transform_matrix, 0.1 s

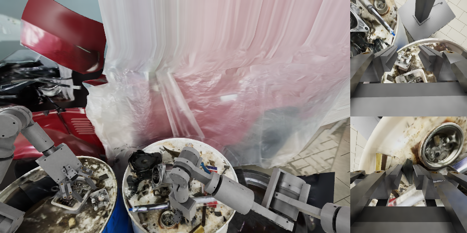R 424 -29 25, 9 -7 -99, 61 79 0, 23. L 448 345 189, -13 -33 -93, -82 57 -9, 44. Base. Camera 102 2 786, 82 1 -58, 1 -100 -1
right matrix: -0.785 0.613 0.093 0.424 0.608 0.790 -0.071 -0.029 -0.118 0.001 -0.993 0.025; gripper: 0.023
left matrix: -0.560 -0.818 -0.132 0.448 -0.753 0.568 -0.332 0.345 0.346 -0.087 -0.934 0.189; gripper: 0.044
base: 0.000 0.000 0.000

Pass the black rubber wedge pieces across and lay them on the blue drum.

right matrix: -0.795 0.599 0.093 0.414 0.595 0.800 -0.075 -0.031 -0.120 -0.004 -0.993 0.034; gripper: 0.000
left matrix: -0.559 -0.818 -0.131 0.448 -0.753 0.568 -0.332 0.345 0.346 -0.086 -0.934 0.189; gripper: 0.043
